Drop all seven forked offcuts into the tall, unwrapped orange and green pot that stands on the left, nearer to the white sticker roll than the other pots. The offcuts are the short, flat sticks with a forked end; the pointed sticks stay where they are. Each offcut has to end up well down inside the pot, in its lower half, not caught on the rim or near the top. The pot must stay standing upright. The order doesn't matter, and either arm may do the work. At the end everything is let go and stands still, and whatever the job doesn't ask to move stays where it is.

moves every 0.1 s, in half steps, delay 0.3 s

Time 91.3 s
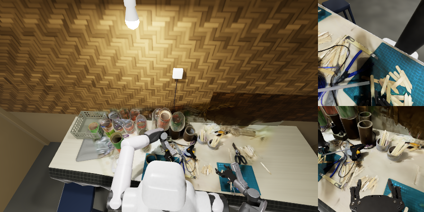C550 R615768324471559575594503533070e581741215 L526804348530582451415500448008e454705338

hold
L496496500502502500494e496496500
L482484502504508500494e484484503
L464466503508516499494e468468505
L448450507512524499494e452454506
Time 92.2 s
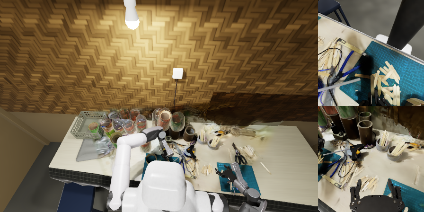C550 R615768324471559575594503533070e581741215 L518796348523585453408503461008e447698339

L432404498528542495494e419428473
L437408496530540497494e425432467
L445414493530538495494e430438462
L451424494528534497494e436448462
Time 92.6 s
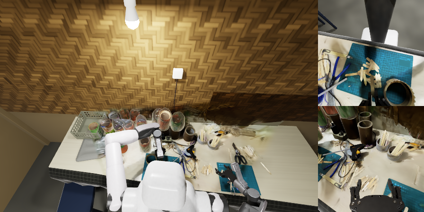C550 R615768324471559575594503533070e581741215 L502778348512593464401510493008e431683336

L461438495526528498494e449462465
L474452496520522498494e461472471
L486470495512512499494e476484480
L494488499506504499494e489494491
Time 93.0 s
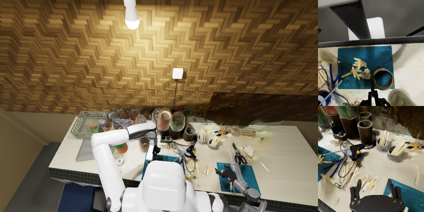C550 R615768324471559575594503533070e581741215 L492763347507598481403510520008e419673330

hold
hold
hold
hold
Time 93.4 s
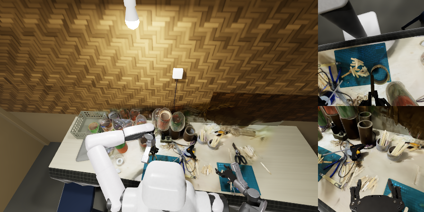C550 R615768324471559575594503533070e581741215 L490759346506599486404510526008e415670327

L498498500498496498494e496500496
L492496499491484493494e481504488
L484492501485468487494e462508475
L476488506478450480494e444514461
L473480511473436472494e431518444
L464472521469426465494e421522429
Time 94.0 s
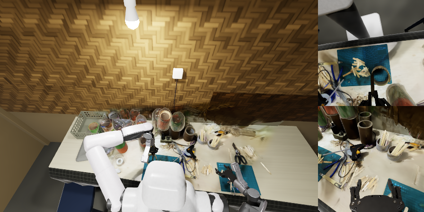C550 R615768324471559575594503533070e581741215 L489758346513597482402516515008e411671323

L457462536466416459494e418528413
L444456551466410455494e421534401
L427450563465404451494e428538388
L406450575465402449494e437542379
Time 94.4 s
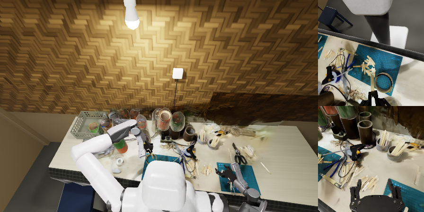C550 R615768324471559575594503533070e581741215 L484752349548585476416536460008e397675310

L382454577467402447494e450544374
L360460573469402445494e464546371
L341472561473406444494e476546372
L331482545475414448494e491542380
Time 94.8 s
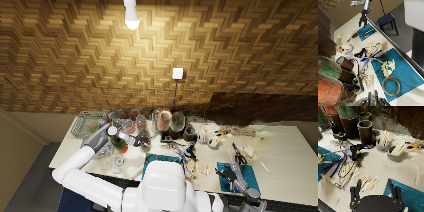C550 R615768324471559575594503533070e581741215 L467740364583556505478541411008e385683288

L330498526478424454494e500538392
L346502512484434457494e508536407
L370506502487444463494e511528423
L401510493489460473494e511520443
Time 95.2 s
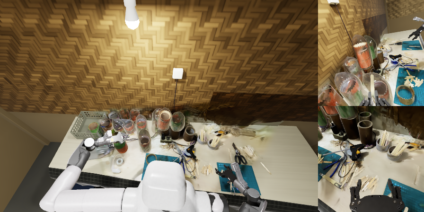C550 R615768324471559575594503533070e581741215 L435735374582528550547518414008e381691265

L441508491493476485494e509512465
L476506496497490494494e505506486
L496500498
hold
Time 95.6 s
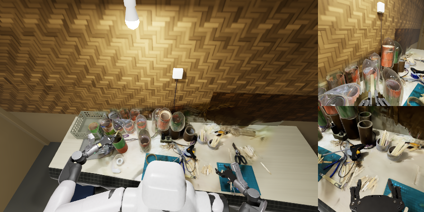C550 R615768324471559575594503533070e581741215 L415736374568518571573501431008e383696253

hold
hold
L498500500500500500516
L498500500500500500516
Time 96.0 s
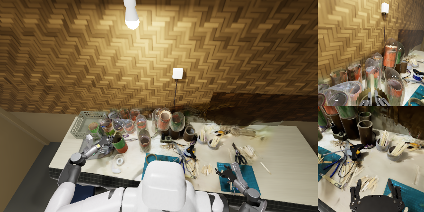C550 R615768324471559575594503533070e581741215 L414736374567517572573500432008e383696251

L500500500500500500512
hold
hold
hold
hold
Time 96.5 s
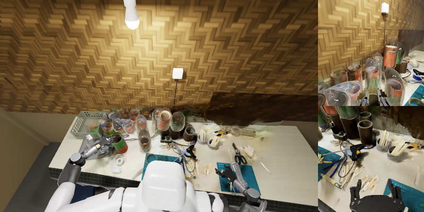C550 R615768324471559575594503533070e581741215 L414736374567517572573500432022e383696251

hold
hold
hold
hold
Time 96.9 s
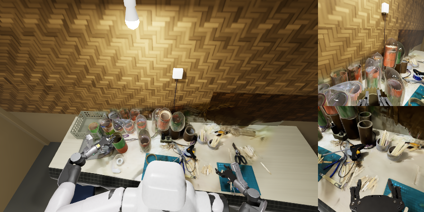C550 R615768324471559575594503533070e581741215 L414736374567517572573500432022e383696251

L526492494498506500500
L551486485498510502500
L566484480496514504500
L568488478494514505500
L570486478495516507500
L545492484496510504500e498484500
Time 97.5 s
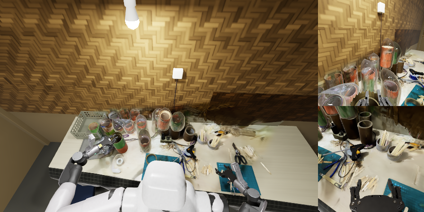C550 R615768324471559575594503533070e581741215 L421735372570519568570500428022e384696250

L543500484496508504500e498482502
L556512477493512507500
L572512471493516507500
L545506484496510504500
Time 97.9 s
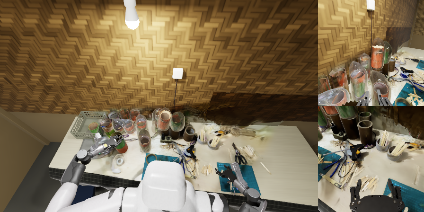C550 R615768324471559575594503533070e581741215 L433733368575524561563500422022e384695249

L543512482494508505500
L552522477491510507500
L568526470491514507500
L542518480494508505500
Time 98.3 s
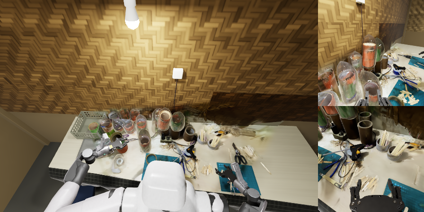C550 R615768324471559575594503533070e581741215 L443736364579530554557499418022e383693250

L540524478494508505500
L548534476491510509500
L562540470489512509500
L540524480494508505500
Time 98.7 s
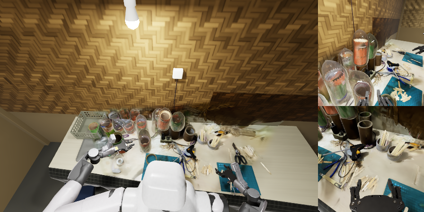C550 R615768324471559575594503533070e581741215 L453740359581535547551497414022e383692252

L540530478493508507500
L546540478491508509500
L559544468491512509500
L536530479493508507500
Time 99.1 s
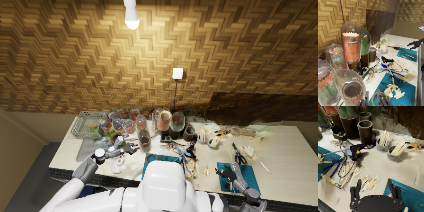C550 R615768324471559575594503533070e581741215 L462746355581542541547495412022e382691256

L536532481493508507500
L547542482493508509500
L558548473491512511500
L538532478495508507500
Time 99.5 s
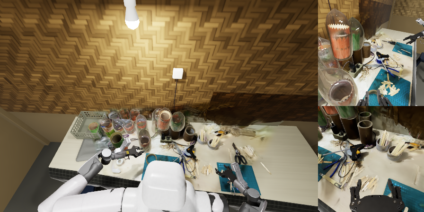C550 R615768324471559575594503533070e581741215 L471753351581548534542493410022e381690263

L537532483495506507500
L545544484495506511500
L558550477493510513500
L539534482495508507500
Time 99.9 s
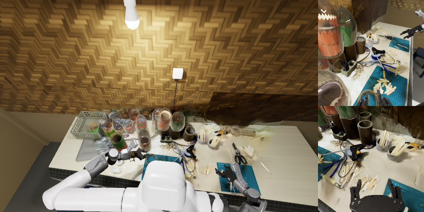C550 R615768324471559575594503533070e581741215 L480760348579554528538492408022e381689273

L539532484495508507500
L545544490495506512500
L557550483495508514500
L537532487497506508500e518516547
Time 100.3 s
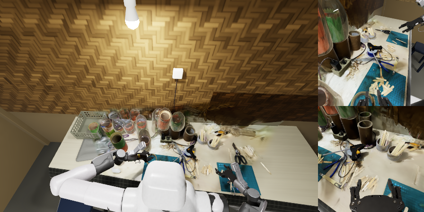C550 R615768324471559575594503533070e581741215 L488767345577559523534491406022e383688284

L537534489499506508500e522520546
L546542494499506512500
L559548485497508514500
L539530492499506508500
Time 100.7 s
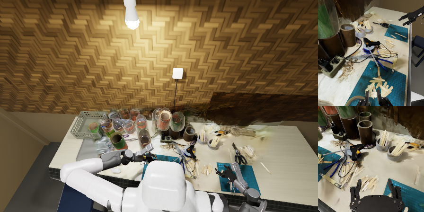C550 R615768324471559575594503533070e581741215 L497775344573566519532492406022e389690299

L539532490499506508500
L546542496501504512500
L559546489501506514500
L539530490501504510500
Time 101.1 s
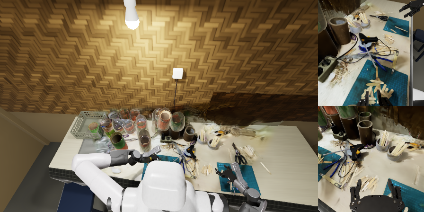C550 R615768324471559575594503533070e581741215 L506783342568572516529494405022e396694311

L539528490501504510500
L540532494501502512500
L545530490501504510500
L535526493501504508500
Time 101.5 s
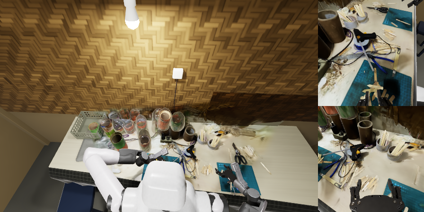C550 R615768324471559575594503533070e581741215 L515790341562577515528497404022e406698321

L526520496501502506500
L520518500
L516516501
L512514501500500502500
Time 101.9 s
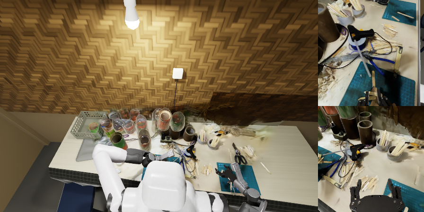C550 R615768324471559575594503533070e581741215 L522795339557581514526499403022e414702327

L510512501
L510510501
L510512503500500502500
L510510503
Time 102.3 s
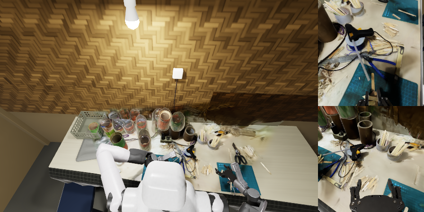C550 R615768324471559575594503533070e581741215 L525798339557581514526499403022e418704328

L508508501
L504506502
L502502502
hold
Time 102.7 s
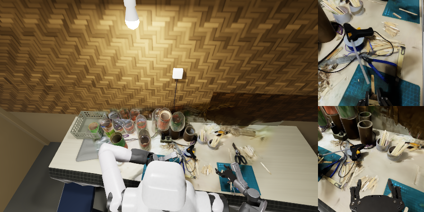C550 R615768324471559575594503533070e581741215 L527800339556582514525499403022e420705329

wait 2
L510516501500504502500
L522532500500506502500
L524536500
L522534500
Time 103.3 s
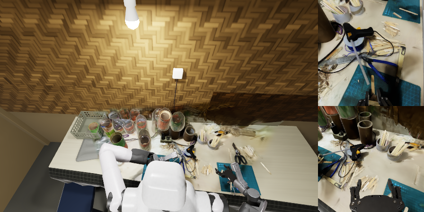C550 R615768324471559575594503533070e581741215 L528801340556582514525500403022e422706330

L514524501
L508514499
L502510500
L502508498
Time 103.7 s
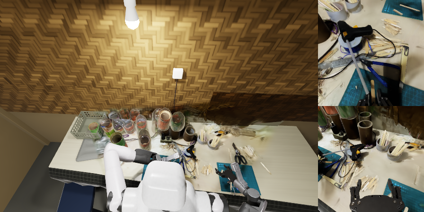C550 R615768324471559575594503533070e581741215 L532807340556582513523500403022e426709331

L500508498500502500494
L502508498500502500494
L500508498500500500489
L498510498500500500492
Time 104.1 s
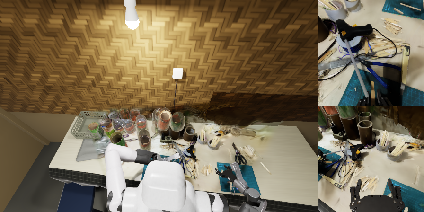C550 R615768324471559575594503533070e581741215 L533808340556582513523500403020e428711331

L496508500500500502487
L496506500500500502492
L494506501500500502494
L494506501500500502494
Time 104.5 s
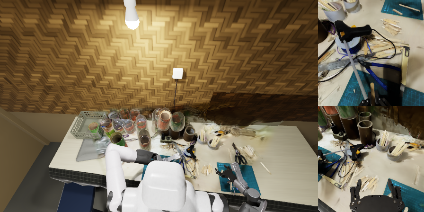C550 R615768324471559575594503533070e581741215 L534809340557581513522500403008e428711331

L494506501500500502494
L506502501
L516498505
L512492503
L504486502
L484472497
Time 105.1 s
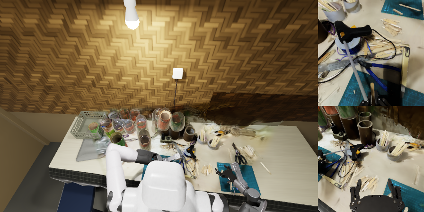C550 R615768324471559575594503533070e581741215 L535809341556582513522500403008e429711331

L469460495
L461458493
L461460491
L480474496
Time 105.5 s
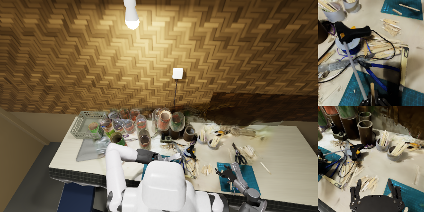C550 R615768324471559575594503533070e581741215 L532805340555582513523500403008e427709331

L496488500
L504494500
L504494500
L504494500
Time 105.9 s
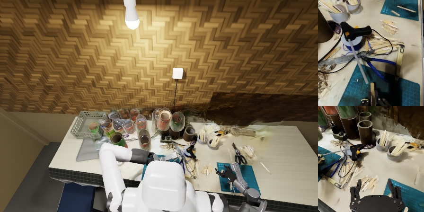C550 R615768324471559575594503533070e581741215 L526801339555582513523500403008e421705330

L504494500
L502496500
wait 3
L502496498496498496494e494502497
L503488490487492487494e479506486
L504476480474484476494e459512472
L502462478465476467494e442516457
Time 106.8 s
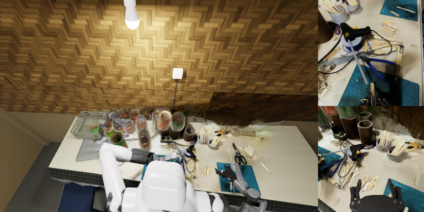C550 R615768324471559575594503533070e581741215 L527800339556582512523499403008e419705328

L497440488460468455494e428516440
L486418505461462445494e417512423
L467400529465458441494e413506409
L440384552472454438494e414494397
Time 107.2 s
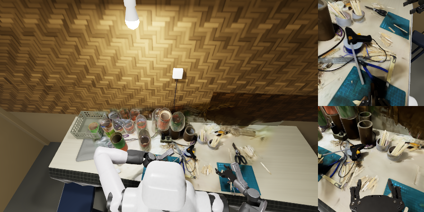C550 R615768324471559575594503533070e581741215 L528791334574567504533470411008e409707320

L410374574484450439494e419480387
L381370581495450442494e429468384
L357370579505452449494e441454385
L342376569516454460494e454442390
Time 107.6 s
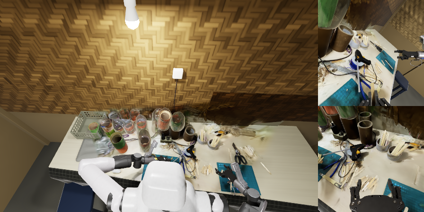C550 R615768324471559575594503533070e581741215 L518766344593530521536437431008e393705302

L340382551523458470494e467434399
L350392530526462478494e478430412
L371404514525468488494e489432427
L400422503524478494494e497440442
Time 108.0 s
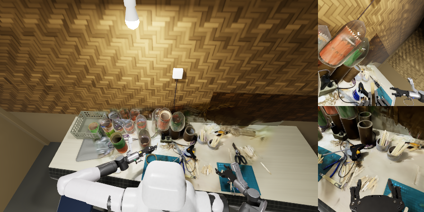C550 R615768324471559575594503533070e581741215 L492741357588499548535432436008e384697283

L428442499518484498494e501456462
L460470498510490499494e502472478
L486490497e501488492
L498500498
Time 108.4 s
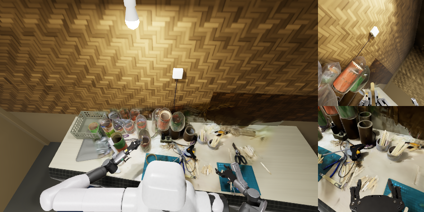C550 R615768324471559575594503533070e581741215 L467721360575480563542441431008e381685269

hold
hold
hold
L477512514499496510494e501492492
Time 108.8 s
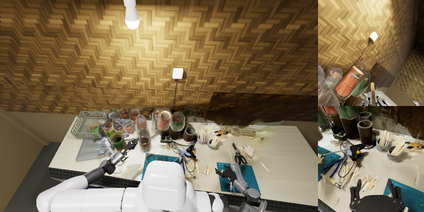C550 R615768324471559575594503533070e581741215 L465719360574478564543442431008e381682266

L422538545495484531494e503478472
L340560577489466553494e507470445
L274562581486452562494e511470427
L259540562489448555494e514480428
L322518532493462535494e511492449
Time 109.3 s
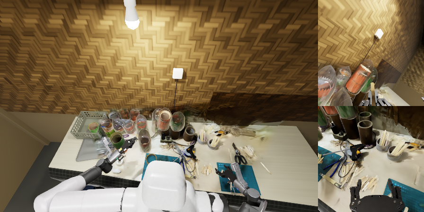C550 R615768324471559575594503533070e581741215 L450727368569497572561450439008e382680261

L419504511497484514494e506498477
L480500502
hold
hold
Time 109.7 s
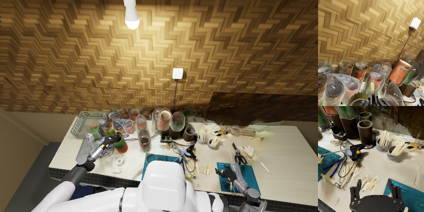C550 R615768324471559575594503533070e581741215 L415733376546517587586467461008e384676252

hold
L500502500500500500534
L500502500500498500534
L500500500500500500526
L500502500500500500507
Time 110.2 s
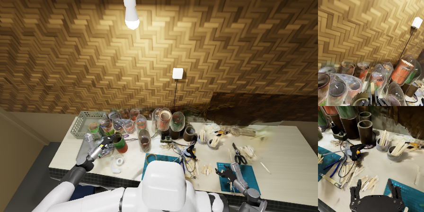C550 R615768324471559575594503533070e581741215 L415733376547517587586467461014e384676251

hold
hold
hold
hold
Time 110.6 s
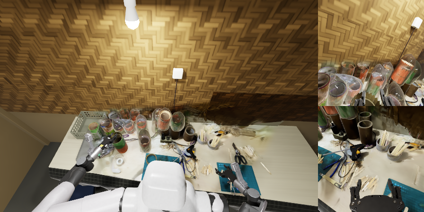C550 R615768324471559575594503533070e581741215 L415733376546517587586467461040e384676251

hold
hold
hold
L504500500498502500500e500498500
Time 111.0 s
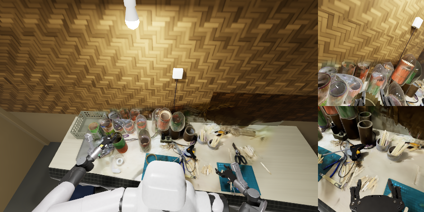C550 R615768324471559575594503533070e581741215 L415733376546517587586467461040e384676251

L510500499494508505500e500494500
L518500498489514511500e502490502
L522500496486518519500e502484502
L521500492482522524500e502480502
L519502488478524528500e505478506
L509502485475522534500e505474508
